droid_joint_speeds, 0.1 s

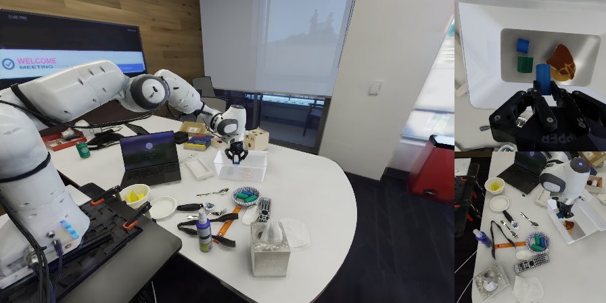R joints -7 72 -13 -59 23 133 129, 756 -179 104, 10 7 -99, 41 -91 -2, 28. Camera -55 -627 654, 75 47 -46, 52 -85 -2

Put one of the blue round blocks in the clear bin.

[-0.01, 0.13, 0.00, 0.10, 0.00, 0.04, 0.01, 1.00]
